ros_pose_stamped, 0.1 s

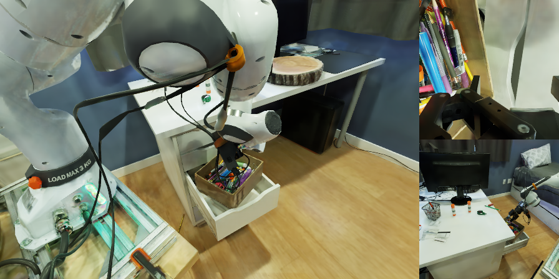R 490 -38 -92, 18 73 -66, 13 65 75, 82. Camera -26 -501 438, 57 58 -58, 67 -74 -9
pose: {position: {x: 0.4901, y: -0.0384, z: -0.0918}, orientation: {x: 0.098, y: 0.907, z: 0.406, w: 0.053}}
gripper: {position: 0.0823}

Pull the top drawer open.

pose: {position: {x: 0.5188, y: 0.0057, z: -0.1051}, orientation: {x: 0.134, y: 0.811, z: 0.561, w: 0.096}}
gripper: {position: 0.0821}
